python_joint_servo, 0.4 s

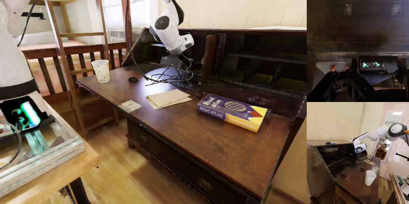R joints -24 48 20 -87 101 185 -115, 773 -185 32, 71 -3 -71, 6 100 1, 55. Camera -31 -639 268, 65 60 -46, 68 -74 -1
arm.servo_j([-0.416, 0.837, 0.347, -1.519, 1.757, 3.221, -2.000])
arm.gripper.move(0.055)

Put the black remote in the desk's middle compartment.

arm.servo_j([-0.354, 0.965, 0.294, -1.338, 1.856, 3.214, -2.103])
arm.gripper.move(0.015)
